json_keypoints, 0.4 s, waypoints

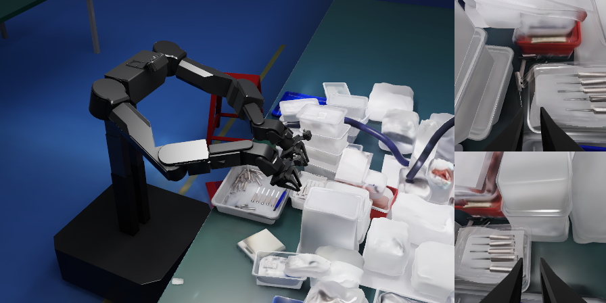R 836 -117 120, 71 20 -68, 12 -98 -16, 19. L 806 47 112, 71 14 -69, 10 -99 -10, 18. Base. Camera 1260 -1507 1248, -37 74 -56, 89 45 0
{"right": {"points": [750.8, -140.9, 200.7, 833.7, -98.3, 122.7, 838.4, -136.3, 116.6]}, "left": {"points": [721.4, 29.9, 194.8, 808.3, 27.9, 110.0, 804.6, 65.3, 113.7]}, "base": [0.0, 0.0, 0.000]}

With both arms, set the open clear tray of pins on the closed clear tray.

{"right": {"points": [765.9, -138.9, 180.9, 848.6, -96.6, 102.4, 853.1, -135.8, 96.1]}, "left": {"points": [742.8, 37.8, 174.4, 829.9, 37.1, 89.7, 825.7, 74.1, 93.4]}}
